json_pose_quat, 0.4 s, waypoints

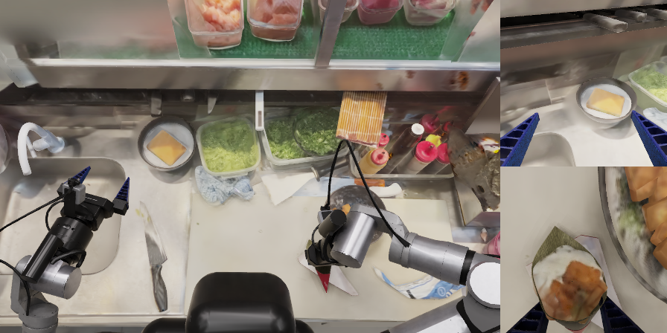R 259 -232 62, 6 11 -99, 12 -99 -10, 50. L 442 317 217, 94 -26 -22, -27 -96 -2, 103. Camera 35 -32 1211, 40 -1 -92, 0 -100 1
{"right": {"position": [0.259, -0.232, 0.062], "rotation": [0.053, -0.997, -0.056, -0.032], "gripper": 0.050}, "left": {"position": [0.442, 0.317, 0.217], "rotation": [0.080, 0.773, -0.112, 0.620], "gripper": 0.103}}

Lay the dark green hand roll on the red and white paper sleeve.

{"right": {"position": [0.259, -0.232, 0.061], "rotation": [0.052, -0.997, -0.056, -0.032], "gripper": 0.064}}
